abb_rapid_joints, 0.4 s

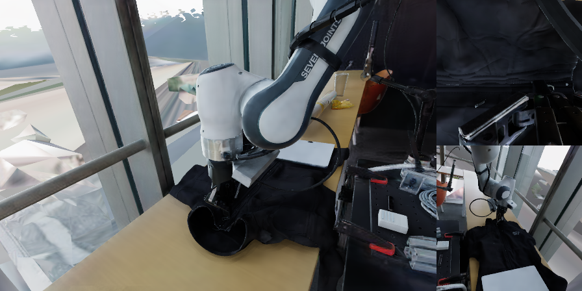R joints 7 39 15 -107 -19 146 35, 589 237 43, 1 0 -100, 1 100 0, 0. Camera 338 575 418, 55 -72 -41, -81 -57 -9
MoveAbsJ [7.0,39.3,15.3,-107.2,-18.8,146.0,34.8], vmax, fine, tool0;
g_MoveTo 0.4;

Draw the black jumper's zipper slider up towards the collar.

MoveAbsJ [6.8,40.1,15.5,-106.7,-18.3,146.1,34.5], vmax, fine, tool0;
